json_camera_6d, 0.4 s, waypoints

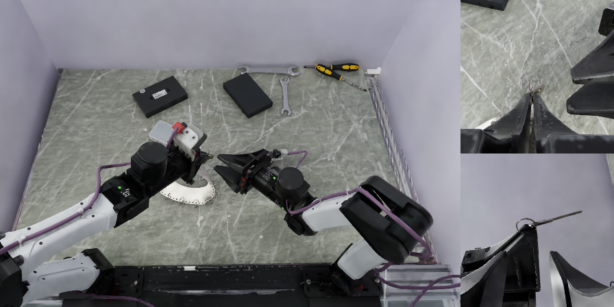R -20 23 880, -76 -56 33, -22 70 68, 36. L -66 4 871, 64 -46 62, 74 59 -33, 3. Camera 952, 3 -51 -86
{"right": {"position": [-0.020, 0.023, 0.880], "rotation": [0.613, -0.442, 0.655, -0.220, 0.700, 0.679], "gripper": 0.036}, "left": {"position": [-0.066, 0.004, 0.871], "rotation": [0.211, -0.665, -0.717, 0.738, 0.589, -0.329], "gripper": 0.003}}

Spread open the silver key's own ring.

{"right": {"position": [-0.016, 0.024, 0.881], "rotation": [0.607, -0.476, 0.637, -0.165, 0.709, 0.686], "gripper": 0.018}, "left": {"position": [-0.077, 0.004, 0.869], "rotation": [0.207, -0.662, -0.720, 0.743, 0.585, -0.325], "gripper": 0.000}}
